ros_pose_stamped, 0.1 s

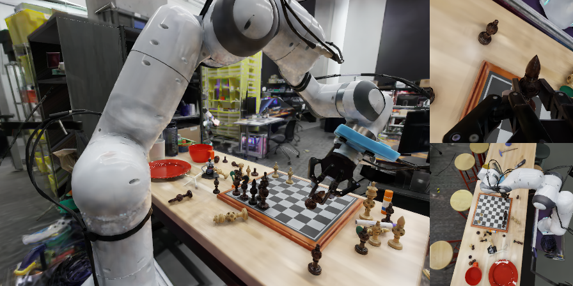R 435 -192 119, -68 14 -72, -27 87 42, 25. Camera -97 -389 391, 64 73 -24, 75 -66 0
pose: {position: {x: 0.4353, y: -0.1916, z: 0.1191}, orientation: {x: 0.206, y: -0.904, z: -0.155, w: 0.342}}
gripper: {position: 0.0250}

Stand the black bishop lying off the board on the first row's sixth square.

pose: {position: {x: 0.4323, y: -0.1517, z: 0.1139}, orientation: {x: 0.132, y: -0.890, z: -0.109, w: 0.422}}
gripper: {position: 0.0000}
